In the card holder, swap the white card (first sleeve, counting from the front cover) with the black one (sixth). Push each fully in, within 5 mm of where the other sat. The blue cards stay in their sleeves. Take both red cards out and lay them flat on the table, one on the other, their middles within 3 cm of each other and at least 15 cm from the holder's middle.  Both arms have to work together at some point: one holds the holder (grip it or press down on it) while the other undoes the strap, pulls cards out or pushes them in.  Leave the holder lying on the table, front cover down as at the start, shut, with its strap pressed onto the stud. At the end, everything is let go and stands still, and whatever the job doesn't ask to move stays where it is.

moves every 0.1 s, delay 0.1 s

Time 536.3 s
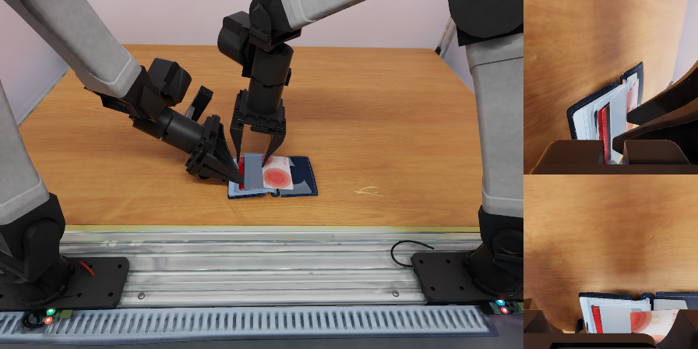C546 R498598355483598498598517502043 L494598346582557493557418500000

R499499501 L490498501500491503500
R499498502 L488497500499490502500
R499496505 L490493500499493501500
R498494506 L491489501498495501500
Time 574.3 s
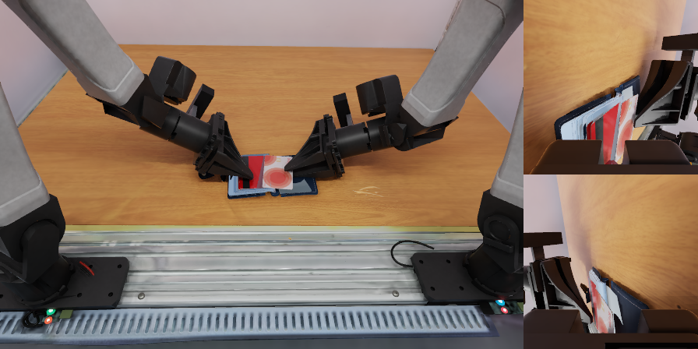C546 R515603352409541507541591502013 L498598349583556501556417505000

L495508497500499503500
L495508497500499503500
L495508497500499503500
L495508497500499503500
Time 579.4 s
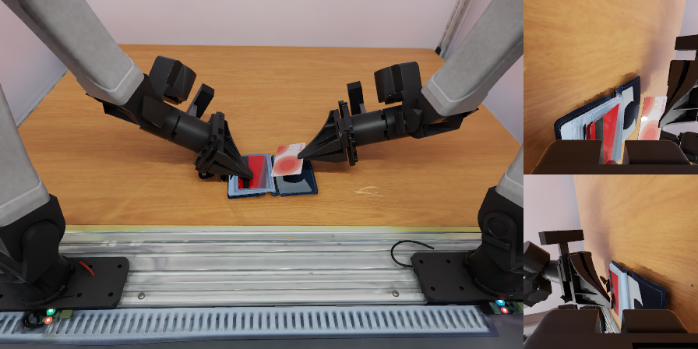C546 R519594352406534505534594500000 L498598349582556502556418505000

R501493502503500501500 L495508497499499503500
R501495502 L495508497499499503500
R501498501 L495508497499499503500
L495508497499499503500
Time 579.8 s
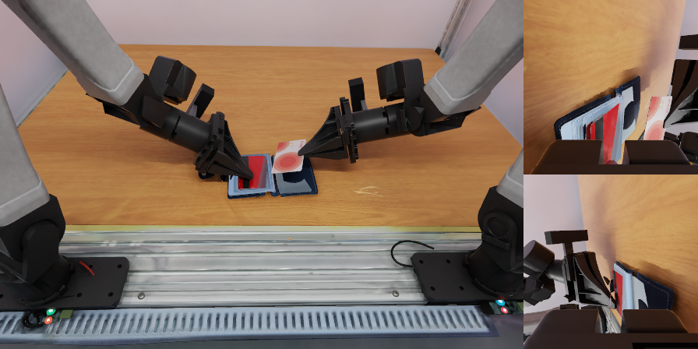C546 R519592352406533505533594502000 L498598349582556502556418505000

L495508497499499503500
L495508497499499503500
L495508497499499503500
L495508497499499503500
R490499511500497499500 L495508497499499503500
R481497523500495499500 L495508497499499503500
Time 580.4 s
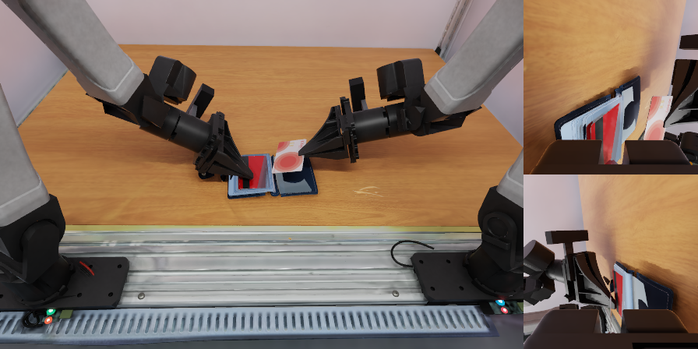C546 R519592352406533505533594502000 L498598349582557502556418505000

R482498522502495499500 L495508497499499503500
R479504520500493498500 L495508497499499503500
R477509519497492497500 L495508497499499503500
R480510516499493498500 L495508497499499503500
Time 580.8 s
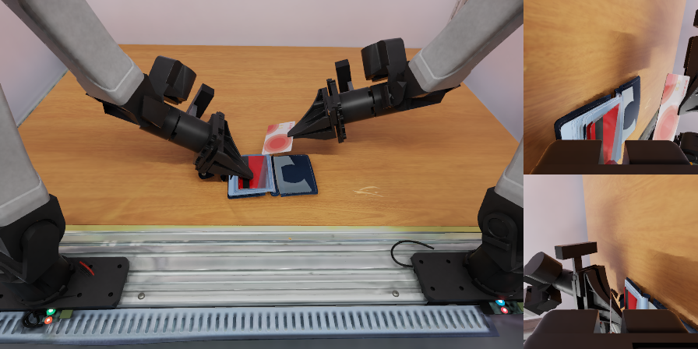C546 R514589362406534501534594504000 L498598349582557502556418505000

R479507518500493499500 L495508497499499503500
R477508519498492498500 L495508497499499503500
R480510515498493498500 L495508497499499503500
R475515513500495498500 L495508497499499503500
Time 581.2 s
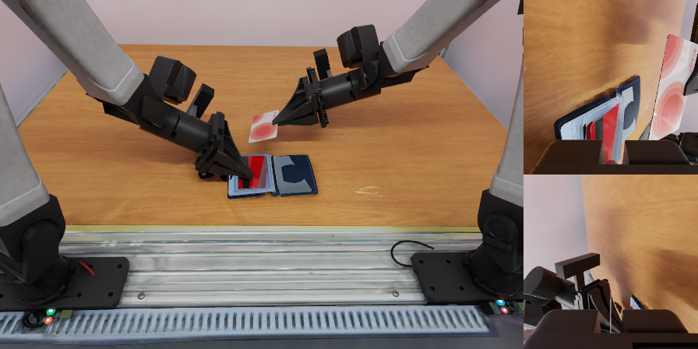C546 R507588370406535495535594506000 L498598349582557502556418505000

R470521511499497498500 L495508497499499503500
R464527513497498496500 L495508497499499503500
R462530515496500495500 L495508497499499503500
R462529518496502495500 L495508497499499503500
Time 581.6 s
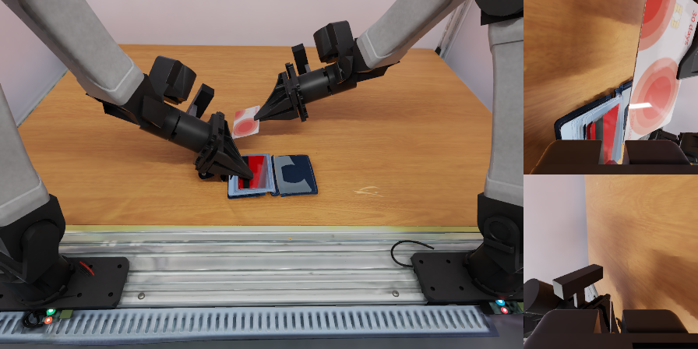C546 R498590376407535491534593511000 L498598349582557502556418505000

R463528518496503495500 L495508497499499503500
R474525512496503495500 L495508497499499503500
R483526506496503497500 L495508497499499503500
R488529501496502499500 L495508497499499503500
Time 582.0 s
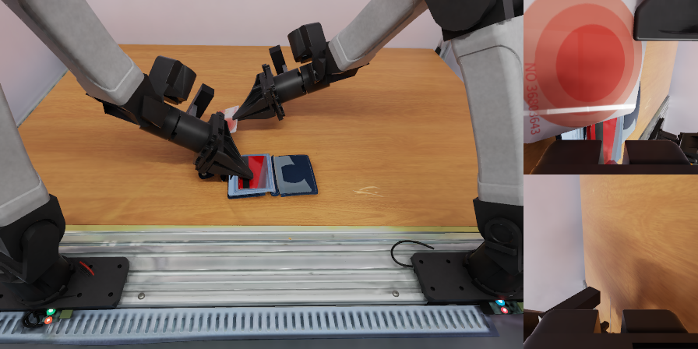C546 R488594381407537491536593512000 L498598349582557502556418505000

R489533499495502499500 L495508497499499503500
R489535496493501499500 L495508497499499503500
R491529495494501498514 L495508497499499503500
R493522495494501498508 L495508497499499503500
